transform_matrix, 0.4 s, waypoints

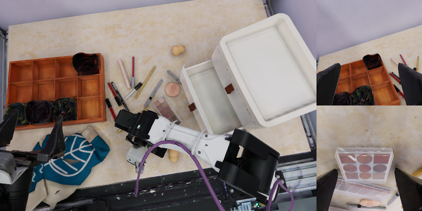R 253 1 14, -1 -1 -100, 58 81 -1, 88. L 276 263 318, 94 -30 13, -29 -95 -15, 89. Camera 157 6 764, 23 -4 -97, -16 -99 0
right matrix: -0.815 0.580 -0.006 0.253 0.580 0.814 -0.014 0.001 -0.004 -0.015 -1.000 0.014; gripper: 0.088
left matrix: -0.169 -0.285 0.944 0.276 -0.102 -0.947 -0.304 0.263 0.980 -0.147 0.131 0.318; gripper: 0.089

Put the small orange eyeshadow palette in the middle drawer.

right matrix: -0.817 0.577 -0.004 0.252 0.577 0.817 -0.009 0.000 -0.002 -0.010 -1.000 0.014; gripper: 0.050
left matrix: -0.169 -0.285 0.943 0.276 -0.102 -0.947 -0.304 0.263 0.980 -0.147 0.132 0.318
